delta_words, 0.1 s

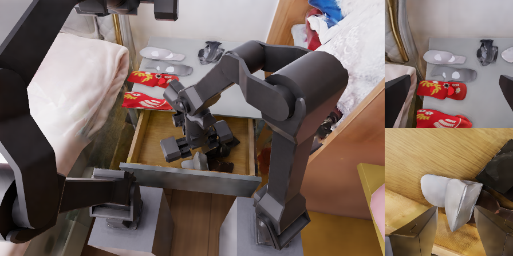R 14 601 307, 1 100 -1, 93 0 36, 34. L -111 267 472, 9 66 75, 99 0 -11, 86. Camera 879, 0 84 55, 100 0 0

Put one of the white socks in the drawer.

R tipaway 0 L right 0 tipaway 0 open 1
